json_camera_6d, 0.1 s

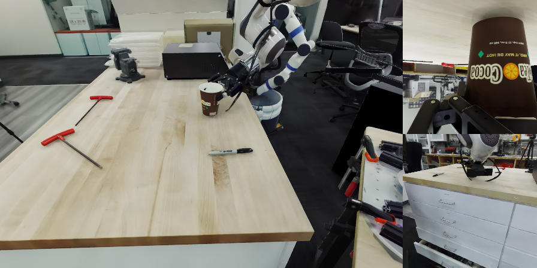R 33 -146 793, -76 62 -19, 55 47 -69, 82. Camera 408, -1 -83 -56
{"arm": {"position": [0.033, -0.146, 0.793], "rotation": [0.336, 0.634, 0.696, 0.551, 0.467, -0.691], "gripper": 0.082}}

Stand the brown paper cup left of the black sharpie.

{"arm": {"position": [0.033, -0.170, 0.767], "rotation": [0.343, 0.623, 0.703, 0.562, 0.463, -0.685], "gripper": 0.082}}
